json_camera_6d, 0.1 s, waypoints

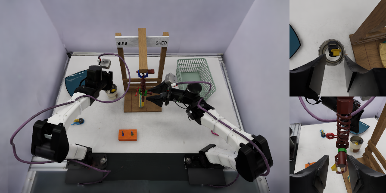R 25 -11 785, -97 -20 10, 22 -85 48, 34. L -200 -80 954, 18 -42 89, 98 15 -13, 33. Camera 956, 1 -51 -86
{"right": {"position": [0.025, -0.011, 0.785], "rotation": [0.015, -0.489, -0.872, 0.222, -0.849, 0.480], "gripper": 0.034}, "left": {"position": [-0.200, -0.080, 0.954], "rotation": [0.084, -0.897, -0.434, 0.980, 0.153, -0.127], "gripper": 0.033}}

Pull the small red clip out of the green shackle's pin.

{"right": {"position": [0.019, -0.020, 0.787], "rotation": [0.019, -0.504, -0.864, 0.267, -0.830, 0.490], "gripper": 0.034}, "left": {"position": [-0.199, -0.079, 0.955], "rotation": [0.085, -0.901, -0.425, 0.980, 0.153, -0.127], "gripper": 0.034}}
